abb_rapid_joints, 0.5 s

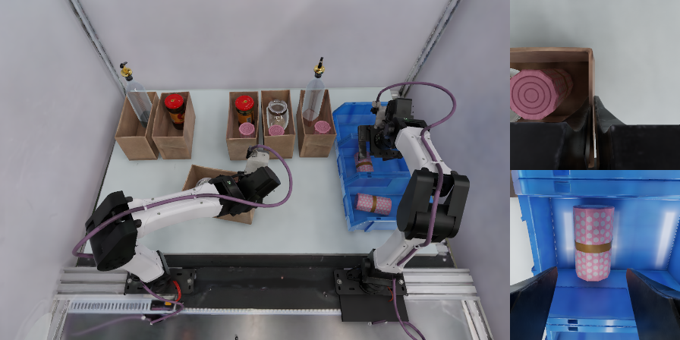R joints -9 97 74 -41 -5 -8, 374 -353 114, 44 1 -90, 1 -100 -1, 77. L joints -61 89 62 -33 -30 -39, 234 30 124, 66 -14 -74, -21 -98 0, 3. Camera -170 7 951, 51 2 -86, 1 -100 -2
T_ROB_R: MoveAbsJ [-9.2,96.8,74.3,-41.4,-4.7,-7.9], vmax, fine, tool0;
T_ROB_R: g_MoveTo 76.6;
T_ROB_L: MoveAbsJ [-60.7,88.6,62.5,-33.1,-30.0,-39.4], vmax, fine, tool0;
T_ROB_L: g_MoveTo 3.0;

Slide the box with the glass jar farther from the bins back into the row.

T_ROB_R: MoveAbsJ [-9.3,96.7,75.0,-41.4,-4.7,-7.9], vmax, fine, tool0;
T_ROB_R: g_MoveTo 77.1;
T_ROB_L: MoveAbsJ [-43.9,60.6,43.1,-31.5,12.0,13.7], vmax, fine, tool0;
T_ROB_L: g_MoveTo 0.0;
